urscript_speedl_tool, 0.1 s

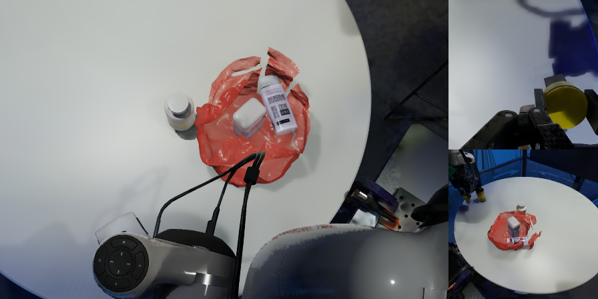R -117 1098 51, 2 100 -1, -25 -1 -97, 40. Camera 1184, 0 97 25, 100 0 0

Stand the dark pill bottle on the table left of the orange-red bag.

speedl(in_tool([-0.004, 0.002, 0.065, 0.00, 0.00, 0.09]), a=5)
rq_move(255)
